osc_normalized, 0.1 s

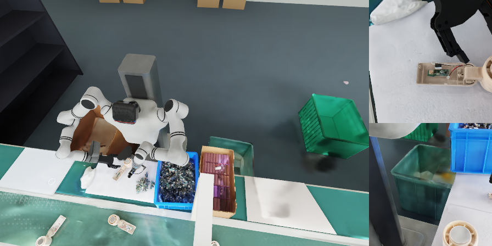R 158 -154 102, -25 67 -70, 94 34 -1, 61. L 217 -29 115, 3 -38 -92, -93 32 -16, 61. Camera 567 354 1197, -58 -8 -81, -14 99 0

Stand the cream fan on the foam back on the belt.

[-0.018, 0.056, -0.017, 0.000, 0.000, 0.000, -1.00, -0.002, -0.016, 0.003, -0.001, -0.005, -0.006, -1.00]
